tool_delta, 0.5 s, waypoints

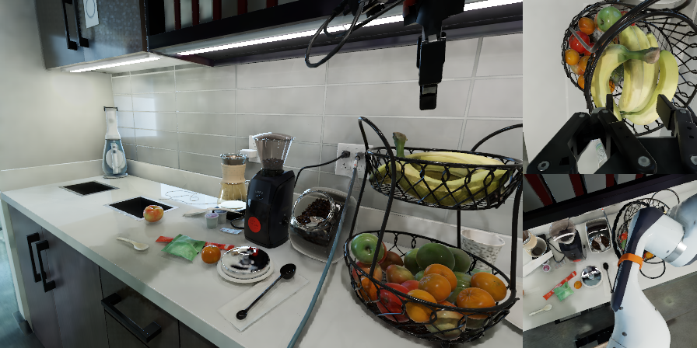R 273 -35 437, 25 94 22, 45 -31 83, 52. Camera 402, 1 22 98, 100 -3 0

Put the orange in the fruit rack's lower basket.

R618433487510504500499
